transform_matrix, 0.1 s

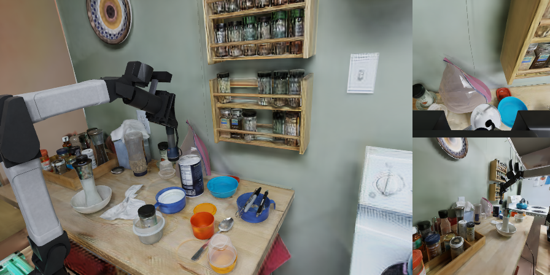R 453 -41 288, 85 -6 -52, -7 -100 0, 24. Camera -158 -602 548, 77 53 -36, 54 -84 -9
matrix: 0.518 -0.074 0.852 0.453 -0.042 -0.997 -0.061 -0.041 0.854 -0.005 -0.520 0.288; gripper: 0.024

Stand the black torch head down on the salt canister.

matrix: 0.495 -0.100 0.863 0.455 -0.056 -0.995 -0.084 -0.049 0.867 -0.006 -0.498 0.296; gripper: 0.013
